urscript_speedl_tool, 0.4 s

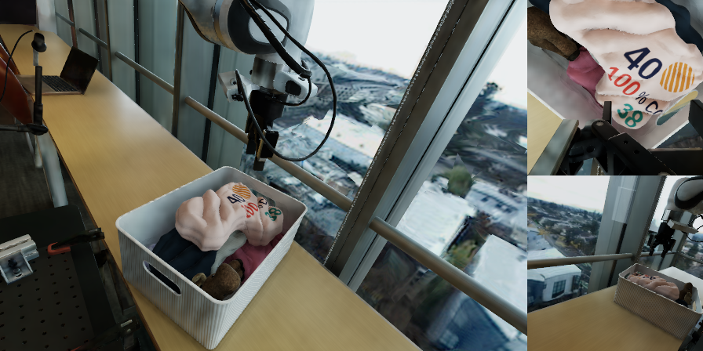R 37 269 543, -1 100 0, -27 0 96, 72. Camera 552, 11 49 87, 98 -22 0

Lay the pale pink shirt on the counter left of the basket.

speedl(in_tool([0.003, -0.001, 0.127, 0.00, 0.00, 0.00]), a=5)
rq_move(45)
